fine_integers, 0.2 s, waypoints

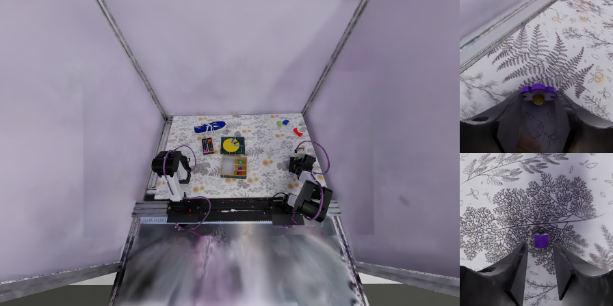R 262 -390 25, 70 -3 -71, -4 -100 0, 28. L 336 413 22, 72 66 -21, 67 -74 0, 32. Camera -169 10 958, 50 2 -86, 0 -100 -2
26209,-38986,2462,28881,-578,11856,2780,33616,41333,2219,-19967,-7755,-16162,3191

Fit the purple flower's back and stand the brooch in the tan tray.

26427,-39171,1801,28796,-977,11814,2728,33618,41332,2223,-19965,-7755,-16165,0
